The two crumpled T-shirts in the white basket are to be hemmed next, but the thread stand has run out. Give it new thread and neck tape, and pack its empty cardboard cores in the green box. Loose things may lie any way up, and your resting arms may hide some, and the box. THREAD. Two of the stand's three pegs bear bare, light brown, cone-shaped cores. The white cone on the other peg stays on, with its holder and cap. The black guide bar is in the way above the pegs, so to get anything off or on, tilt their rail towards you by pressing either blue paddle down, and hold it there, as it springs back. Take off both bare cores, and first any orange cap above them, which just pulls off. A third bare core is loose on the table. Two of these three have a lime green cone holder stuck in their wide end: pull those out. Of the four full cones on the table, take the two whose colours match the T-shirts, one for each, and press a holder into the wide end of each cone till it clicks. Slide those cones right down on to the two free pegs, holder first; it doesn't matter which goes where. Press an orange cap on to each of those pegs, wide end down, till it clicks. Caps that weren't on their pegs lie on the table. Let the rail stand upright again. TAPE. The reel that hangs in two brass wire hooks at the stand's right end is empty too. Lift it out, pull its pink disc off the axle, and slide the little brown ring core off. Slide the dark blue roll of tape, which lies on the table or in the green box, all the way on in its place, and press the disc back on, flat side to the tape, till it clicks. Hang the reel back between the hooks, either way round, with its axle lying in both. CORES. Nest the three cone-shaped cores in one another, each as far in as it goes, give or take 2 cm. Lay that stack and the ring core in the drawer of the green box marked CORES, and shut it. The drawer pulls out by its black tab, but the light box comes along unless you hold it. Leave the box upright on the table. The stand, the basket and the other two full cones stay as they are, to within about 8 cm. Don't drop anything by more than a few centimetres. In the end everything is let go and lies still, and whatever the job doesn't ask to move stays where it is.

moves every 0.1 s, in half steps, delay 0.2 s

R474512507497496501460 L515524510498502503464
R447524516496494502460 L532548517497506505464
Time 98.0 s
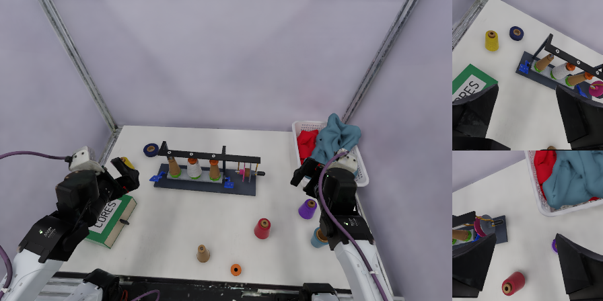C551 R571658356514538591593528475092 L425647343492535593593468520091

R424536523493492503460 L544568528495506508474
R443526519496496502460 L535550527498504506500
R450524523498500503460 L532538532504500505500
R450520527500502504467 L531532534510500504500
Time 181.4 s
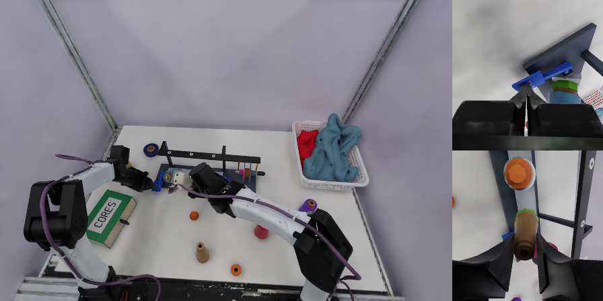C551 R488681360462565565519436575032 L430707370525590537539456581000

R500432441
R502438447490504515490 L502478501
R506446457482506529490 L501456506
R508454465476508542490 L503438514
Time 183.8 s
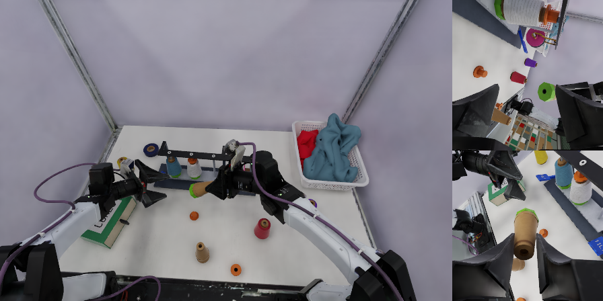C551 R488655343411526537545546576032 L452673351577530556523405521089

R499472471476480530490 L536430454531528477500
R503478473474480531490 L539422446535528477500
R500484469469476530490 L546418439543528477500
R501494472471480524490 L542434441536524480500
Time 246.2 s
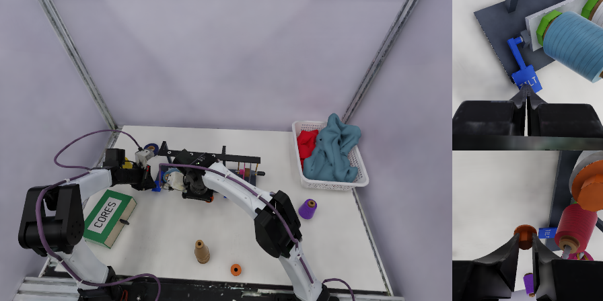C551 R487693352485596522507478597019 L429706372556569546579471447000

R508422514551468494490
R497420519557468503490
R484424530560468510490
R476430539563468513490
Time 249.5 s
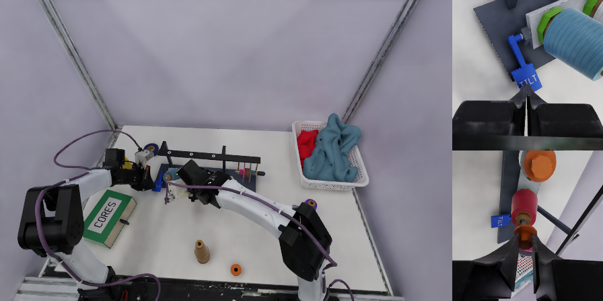C551 R491683362480578559483438576019 L429706371555570545580471447000

R496498500 L502500504
R496498500 L504500505
R496498500 L502500504
R492500497 L502500504
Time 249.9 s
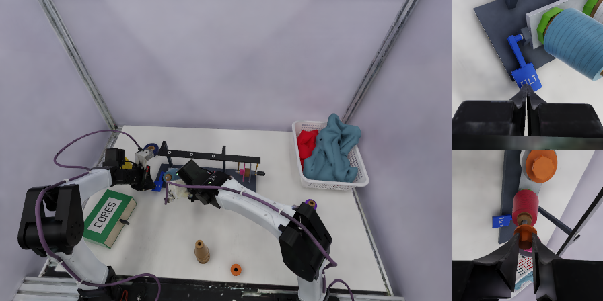C551 R490684362480578559483438577019 L429706371555570545580471447000

R488504497500498500490 L502500504
R488504497 L502500504
R489504498 L502500504
R493500500 L502500504
R496496502 L502500504
R496496502 L502500504
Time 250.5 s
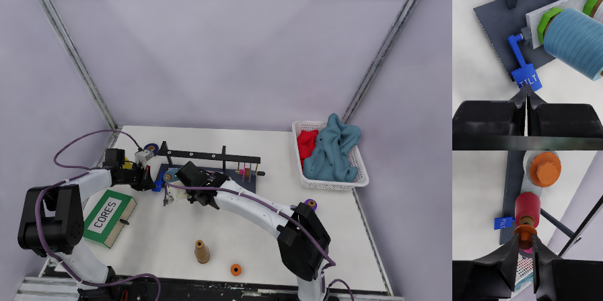C551 R489685361479579558482439577019 L429706371555570545580471447000

R496496502 L502500504
R496496502 L502500504
R496496502 L502500504
R496496502 L502500504
R496498502 L502500504
L505500503
L504500505
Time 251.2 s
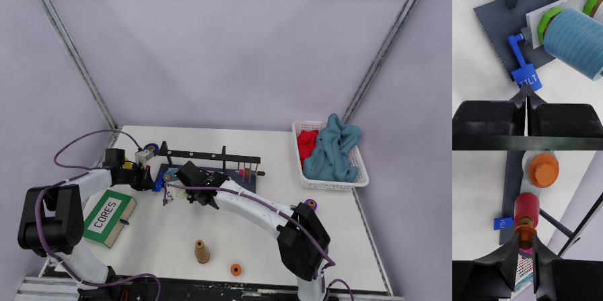C551 R489684361479578558482438577019 L429706371555570545580471447000

L502500504
L502500504
L502500504
R500506500 L502500504
R500510500499500497490 L502500504
R500514500 L502500504
R500520500498500496490 L502500504
R502520501 L502500504
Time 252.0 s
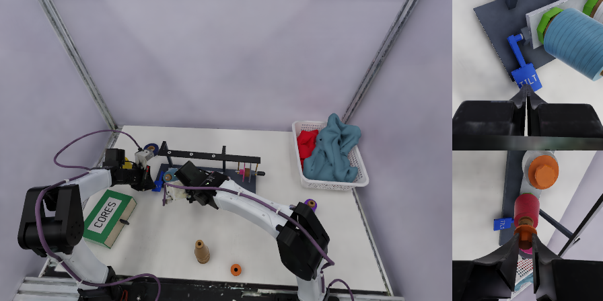C551 R489685361479579558482439577019 L429706371555570545580471447000

R501520503498500496490 L502500504
R502520504 L504500505
R502520504 L502500504
R505516508 L502500504
R507512511498502499490 L502500504
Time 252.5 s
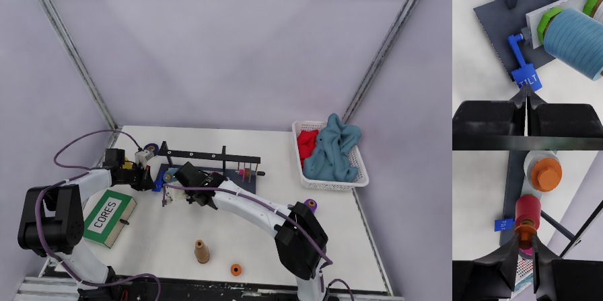C551 R488685361480579558481439577019 L429706371555570545580471447000

R507512511 L502500504
R509508515 L504500505
R508506517500504500490 L502500504
R508506514 L502500504
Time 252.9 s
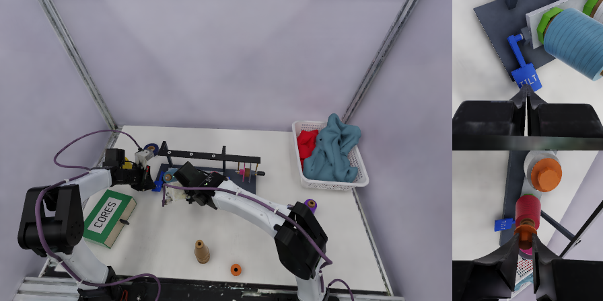C551 R488685361480579558481439577019 L429706371555570545580471447000

R509506513 L502500504
R510508511 L502500504
R510508511 L504500505
R510508511 L502500504
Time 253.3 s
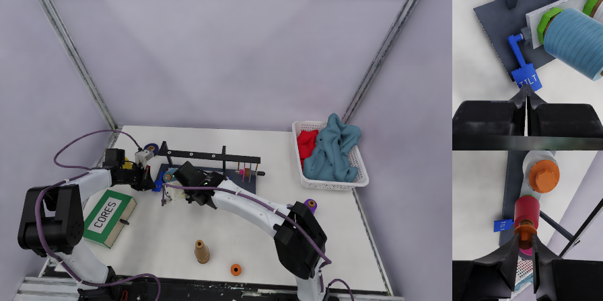C551 R488685361480579558481438577019 L429706371555570545580471447000

R510508511 L502500504
R510508511 L502500504
R508508510 L502500504
R508508510 L502500504
R506500502500500500490 L502500504
R506492494502500501490 L502500504
R506492494 L504500505
R508494495 L502500504
R508494495 L502500504
R508494495 L502500504
R508494495 L504500505
R508494495 L504500505
R508494495 L502500504
R508494495 L502500504
R508494495 L502500504
R508494495 L502500504
R505494496 L502500504
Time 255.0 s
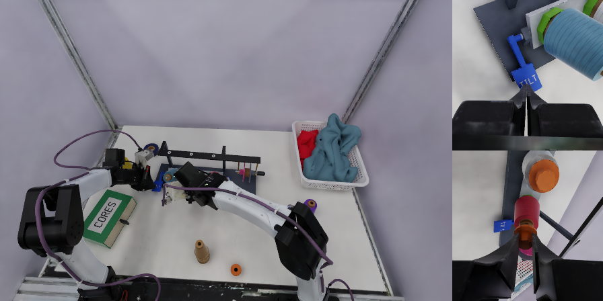C551 R488685361479578559482438576019 L429706371555570545580471447000

R502494497 L502500504
R501494498 L502500504
R501494498 L502500504
R499494497 L502500504
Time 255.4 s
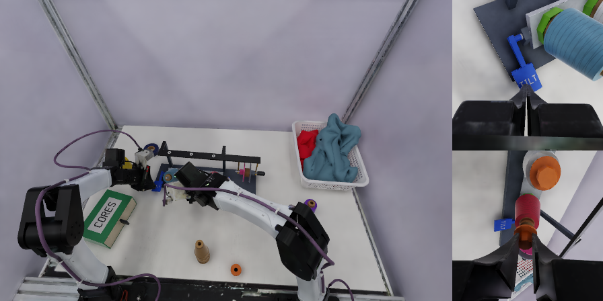C551 R489685361479578559482438576019 L429706371555570545580471447000

R499496497 L502500504
R498496499 L502500504
R498496499 L504500505
R497496501 L504500505
R497496501 L502500504
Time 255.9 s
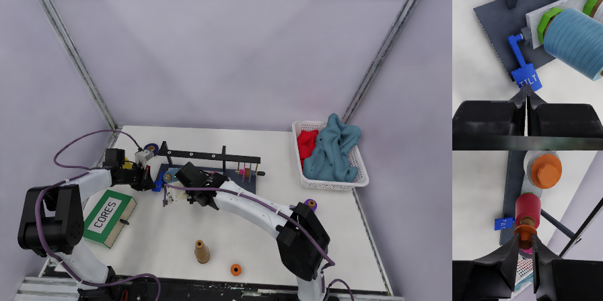C551 R489685361480579558482438577019 L429706371555570545580471447000

R497496501 L502500504
R497496501 L502500504
R499496502 L502500504
R499496502 L502500504
R499496502 L502500504
R500494504 L502500504
R499492509 L502500504
R499492509 L502500504
R497492505 L502500504
R497496505 L502500504
R500498504 L502500504
R500498504 L502500504
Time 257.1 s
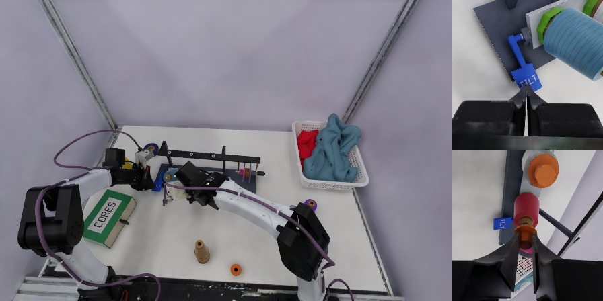C551 R489684361479578559482438576019 L429706371555570545580471447000

R500498504 L502500504
R500498504 L502500504
L502500504
L504500505
R500504500 L504500505
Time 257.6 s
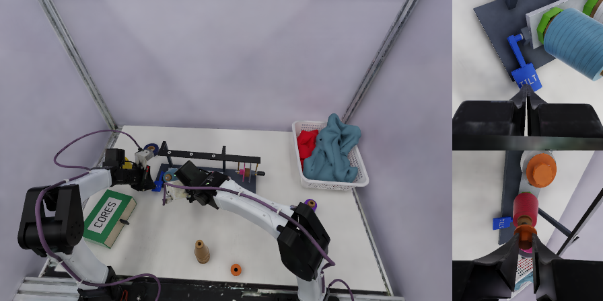C551 R489683362479578559483438576019 L429706371555570545580471447000

R498506499 L504500505
R498504499 L502500504
R498504499 L502500504
R498504499 L502500504
R498504499 L502500504
R498504499 L502500504
R498504499 L502500504
R498504499 L502500504
R498504499 L502500504
R498504499 L502500504
R498504499 L502500504
R498504499 L502500504
R498504499 L502500504
R498504499 L502500504
R498504499 L502500504
R498510499 L502500504
R498516499 L502500504
R500518500497500498490 L502500504
R499524502 L502500504
R499530502496500495490 L502500504
R499530502 L502500504
R499522502 L502500504
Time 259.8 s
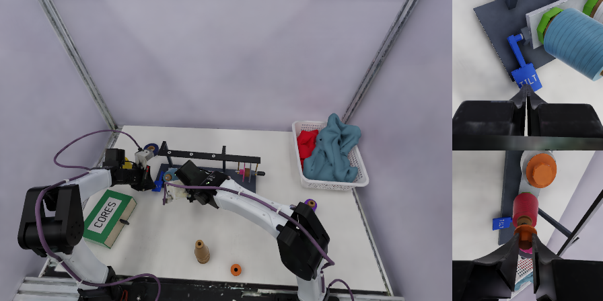C551 R489685362480579558482439577019 L429706371555570545580471447000

R498516499 L504500505
R500514504 L502500504
R501510510500502500490 L502500504
R503510511 L502500504
R501510510 L502500504
R500508507 L502500504
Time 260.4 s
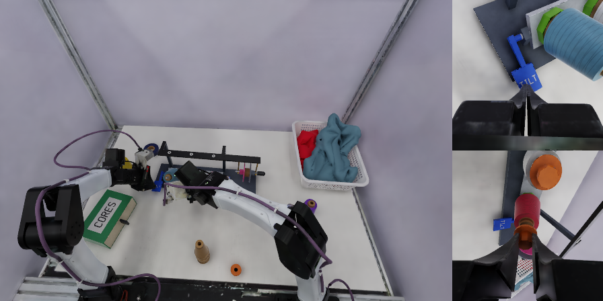C551 R489686362481579558481439577019 L429706371555570545580471447000

R500508507 L502500504
R500508507 L504500505
R500508507 L504500505
R500506504 L502500504
R498504503 L502500504
L502500504
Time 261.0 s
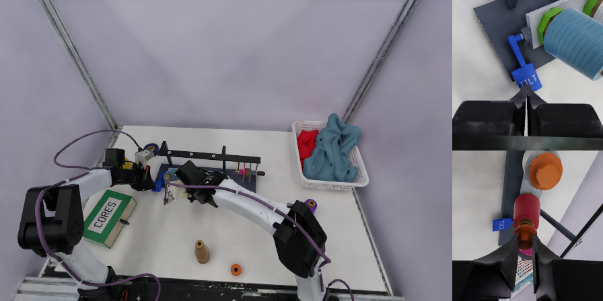C551 R489686363481579558481439577019 L429706371555570545580471447000

L502500504
L502500504
L502500504
R501504503 L502500504
R501506506498502499490 L502500504
R502508508 L502500504
R501510510 L502500504
R510526511497506498490 L502500504
R518538513494506494490 L502500504
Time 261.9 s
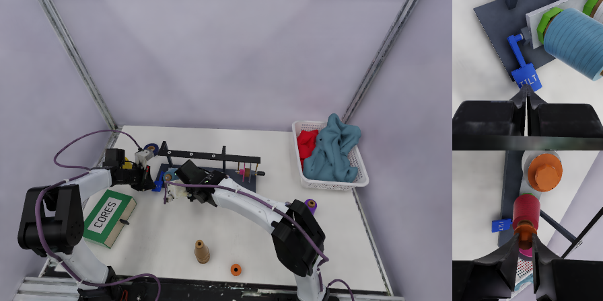C551 R489687364481579558481439577019 L429706371555570545580471447000

R525550513492508490490 L504500505
R531558510490508489490 L504500505
R531558510490508489490 L504500505
R531558510490508489490 L502500504
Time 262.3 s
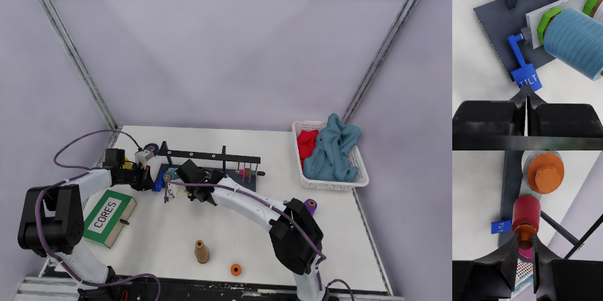C551 R489688365482580558482440578019 L429706371555570545580471447000

R531556510490508489490 L502500504
R531556510490508489490 L502500504
R531556510490508489490 L502500504
R531556510490508489490 L502500504
R531556510490508489490 L502500504
R520542506493506493490 L502500504
R511526502496502495490 L502500504
R504514500498502499490 L502500504
R499502497500500500490 L502500504
R499504497 L502500504
R498504499 L502500504
R501504498 L502500504
R501504498 L502500504
R500504500 L502500504
R501504498 L502500504
R501504498 L502500504
R501504498 L502500504
R501504498500502500517 L504500505
R501504498500502500517 L504500505
R500504500500500500516 L502500504
R500504500 L502500504
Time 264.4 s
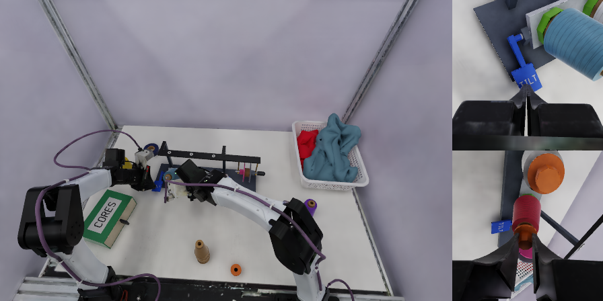C551 R489688365482580558482440578033 L429706371555570545580471447000

L502500504
L502500504
R501504498 L502500504
R501504498 L502500504
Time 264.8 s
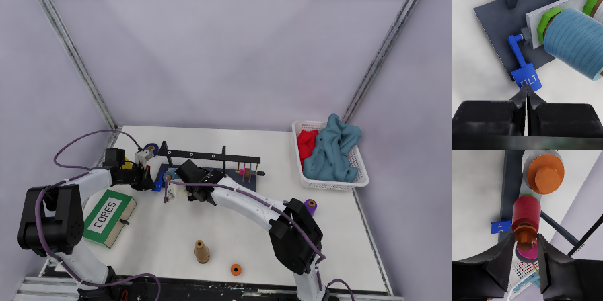C551 R489688365482579558482439578035 L429706371555570545580471447000

R502504497 L502500504
R500482477 L502500504
R497460456 L502500504
R498448447 L504500505
R499432426497496501500 L502500504
R497414415500490504500 L502500504
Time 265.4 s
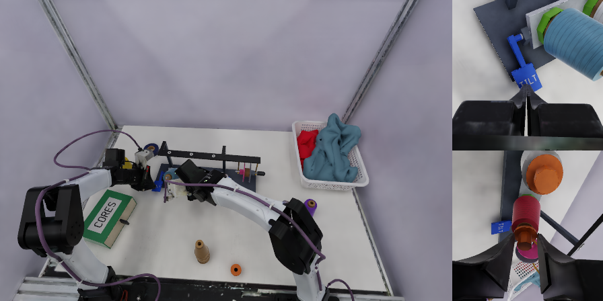C551 R489688363483580557482440578035 L429706371555570545580471447000

R499402405497488508500 L502500504
R501420420497490505500 L502500504
R505434421495490504500 L502500504
R509446418493490500500 L502500504
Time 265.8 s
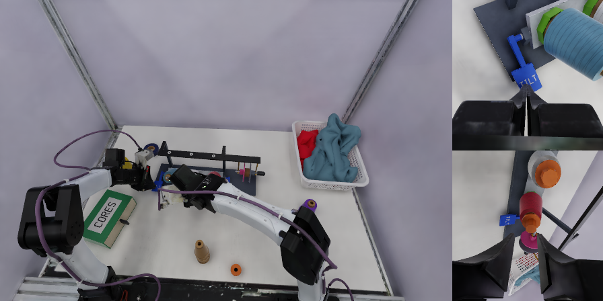C551 R487678353478579557481439577035 L429706371555570545580471447000

R508440408492488502500 L502500504
R508442420493488503500 L502500504
R517444416490490501522 L502500504
R528452414486492496522 L504500505
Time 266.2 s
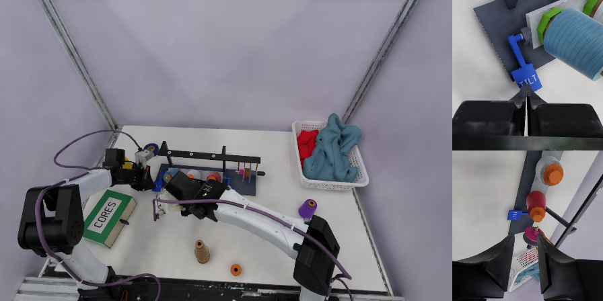C551 R486673343475581554477441577035 L429706371555570545580471447000

R534458401484492492516 L504500505
R526458417487494494500 L502500504
R538464417484496492500 L502500504
R551472419481500488500 L502500504
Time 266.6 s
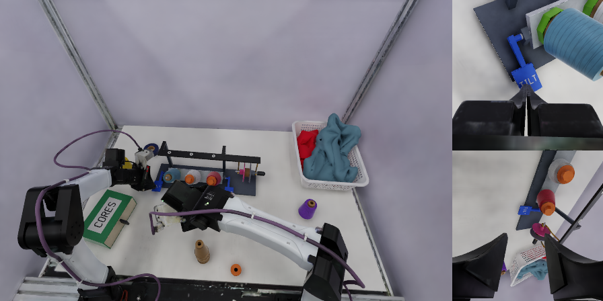C551 R488671332476585547472447580057 L429706371555570545580471447000

R563482407476500482500 L502500504
R572490401472500480500 L502500504
R576498401470502476500 L502500504
R578502410470504476500 L502500504
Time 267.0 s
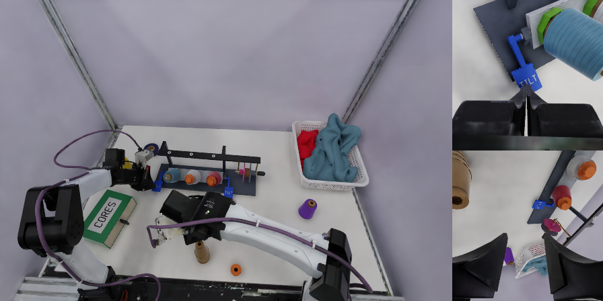C551 R494671321482590539468457585057 L429706371555570545580471447000

R584512408469504474500 L502500504
R585520407469504471500 L502500504
R587524406467504470500 L502500504
R579536412468502475500 L502500504
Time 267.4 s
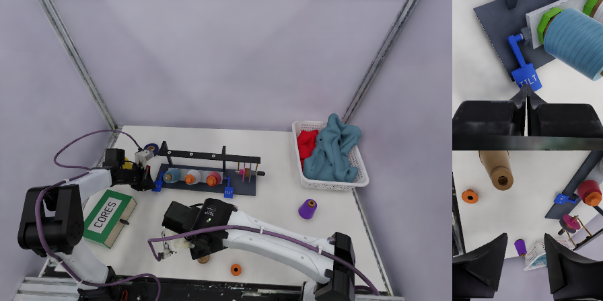C551 R502673311492596528467471590057 L429706371555570545580471447000

R573548418469502478500 L502500504
R565556423468500483500 L502500504
R544536441476500490500 L502500504
R527544458482498498500 L502500504
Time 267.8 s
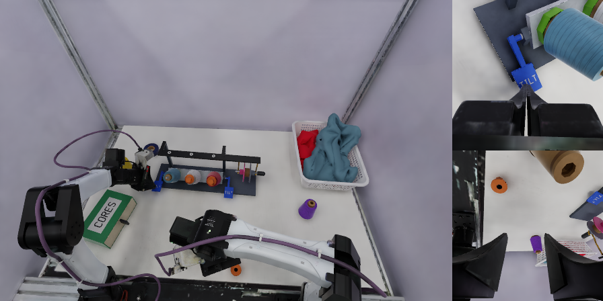C551 R512681300504599514467488593057 L429706371555570545580471447000

R510554469485498505500 L504500505
R508568472486498508500 L502500504
R502552478489496507500 L502500504
R495544485491496511500 L502500504
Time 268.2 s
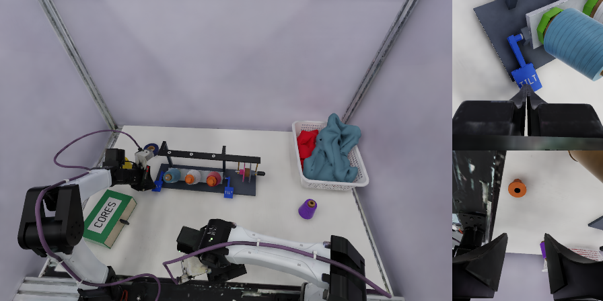C551 R515693295507600506467497594057 L429706371555570545580471447000

R492536490493496512500 L502500504
R496536491492496509500 L504500505
R499530490493496507500 L502500504
R500522493494494506500 L504500505
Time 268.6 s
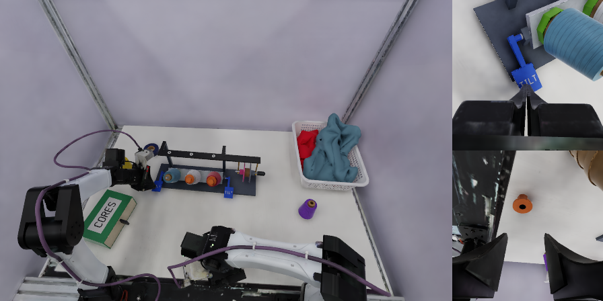C551 R514699294503600504467498594057 L429706371555570545580471447000

R502518494494494506500 L502500504
R504516493493494503500 L502500504
R507514493494496501500 L502500504
R509514494494496501500 L502500504
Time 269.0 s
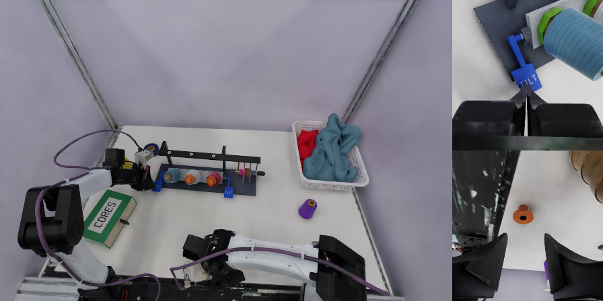C551 R512704294499600503467497594057 L429706371555570545580471447000

R510516492494496498500 L502500504
R511512493494496498500 L502500504
R511504493495496497500 L502500504
R511502493495496497500 L502500504
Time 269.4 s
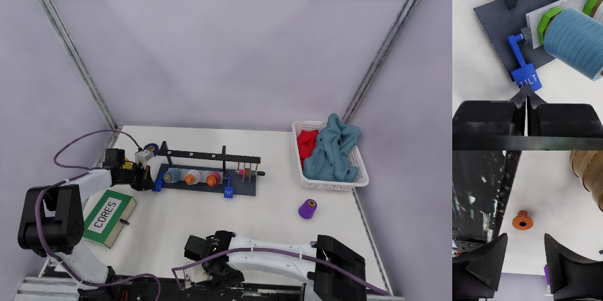C551 R512706294497600502467497594057 L429706371555570545580471447000

R514500492494496494500 L502500504
R514500492494494494500 L502500504
R517500492494496494500 L502500504
R516500493494496494500 L502500504
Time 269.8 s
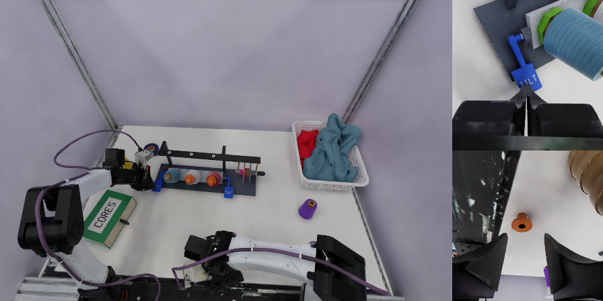C551 R511706294496600502467497594057 L429706371555570545580471447000

R516500493496498495500 L502500504
R513500494 L502500504
R510500495 L502500504
R507498497 L502500504
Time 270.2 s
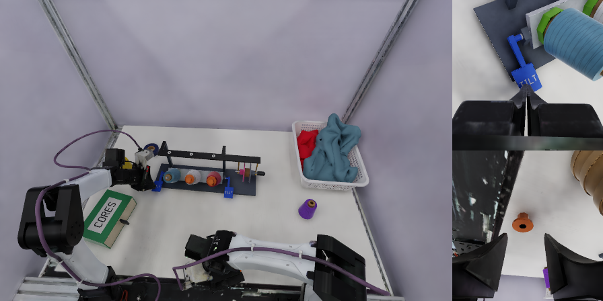C551 R512706293497600500465499594057 L429706371555570545580471447000

L502500504
L502500504
L502500504
L504500505
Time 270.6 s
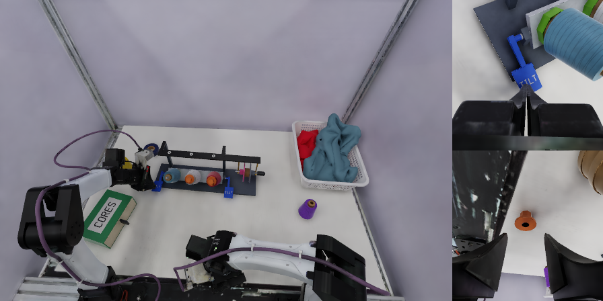C551 R513706293499600499465500594057 L429706371555570545580471447000

L504500505
L502500504
L502500504
L502500504
L502500504
L502500504
L502500504
L502500504
L502500504
L502500504
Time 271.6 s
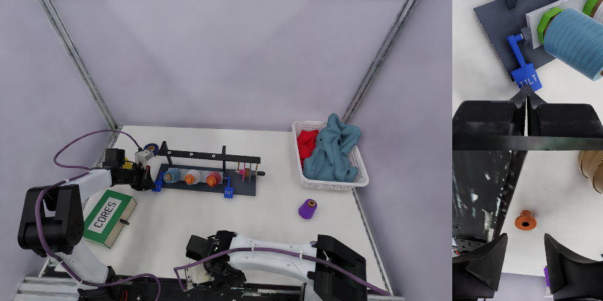C551 R513706293499600500465500594057 L429706371555570545580471447000

R499512502 L502500504
R500522500 L502500504
R499528502 L502500504
R494528501 L504500505
R488526504 L502500504
R488528504502498501500 L502500504
R489528503 L502500504
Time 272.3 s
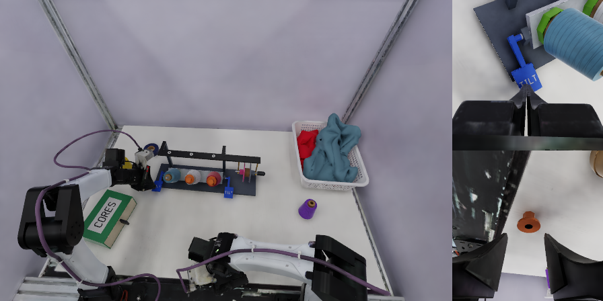C551 R515709292500600499465501594057 L429706371555570545580471447000

R491532504 L502500504
R493528503 L502500504
R492520505 L502500504
R492514505 L502500504
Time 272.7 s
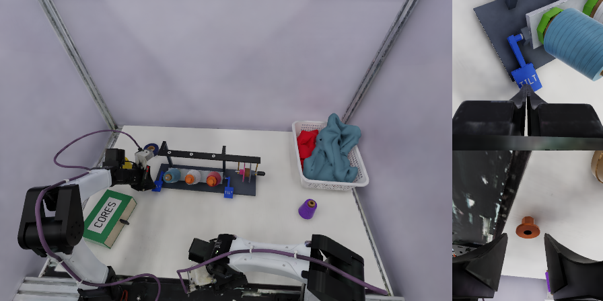C551 R515712292500600499465501594057 L429706371555570545580471447000

R492512505 L502500504
R493512503 L502500504
R493512503 L502500504
R496510502 L502500504
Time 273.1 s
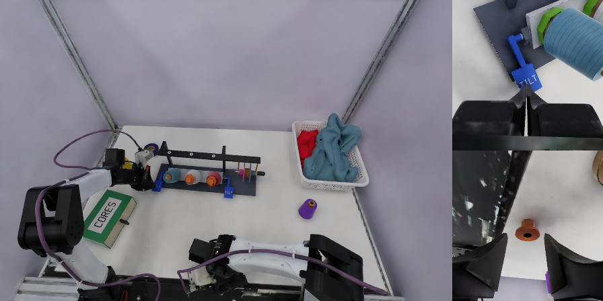C551 R515712293499600499465500594057 L429706371555570545580471447000

R496506502 L504500505
L504500505
L502500504
L502500504
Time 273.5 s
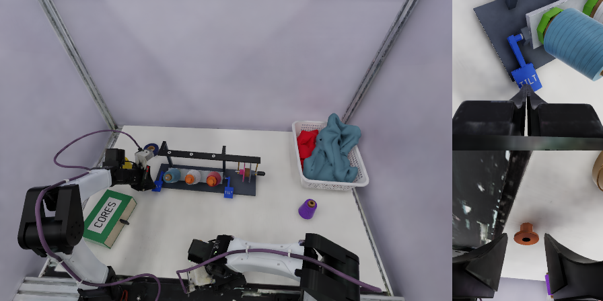C551 R514714293500600499465501594057 L429706371555570545580471447000

L502500504
R500500500500500500460 L506480509
R500500500500500500460 L509458513
R500500500502500501460 L509440522
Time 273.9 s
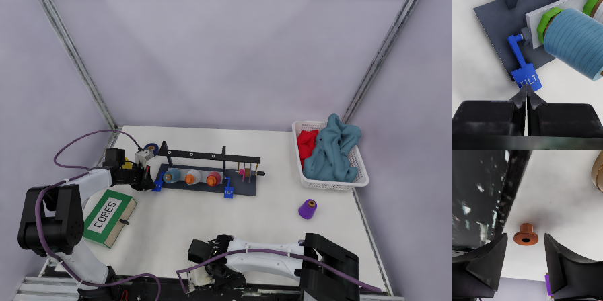C551 R514714293500600499465501594041 L429706371555570545580471448000

R500500500500500500466 L509422534506502499500
R506466494502500501466 L517400548509502494500
R513434487502500501466 L525388554511504490500
R508418495499504513490 L543394525506508480500
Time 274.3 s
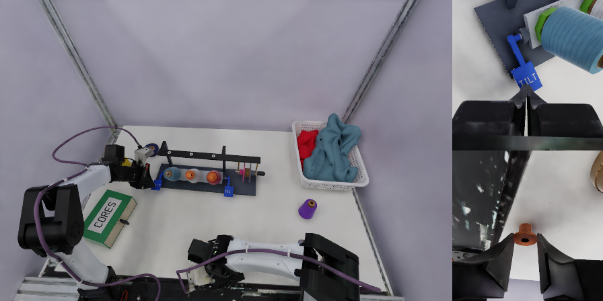C551 R514714293499600499465500594035 L429701372554572543580470449000

R498408506497508524490 L562408492502512471500
R493420512495510530490 L571424466497516463500
R489438517491512532490 L581418454499518457500
R486452519490510534490 L586408446499520452500
